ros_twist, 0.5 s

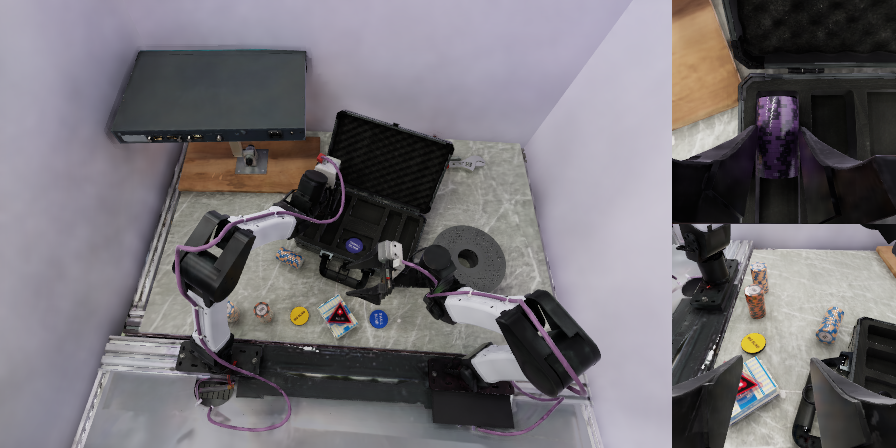R 182 -4 155, -4 100 -5, 100 4 0, 61. L 451 83 73, 78 -26 -57, -32 -95 -1, 38. Camera -86 30 956, 46 1 -89, 6 -100 2

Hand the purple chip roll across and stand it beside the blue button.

right_twist: {linear: {x: 0.000, y: 0.000, z: 0.000}, angular: {x: 0.00, y: 0.00, z: 0.00}}
right_gripper: {position: 0.062}
left_twist: {linear: {x: -0.049, y: 0.015, z: 0.074}, angular: {x: -0.06, y: -0.08, z: 0.01}}
left_gripper: {position: 0.025}
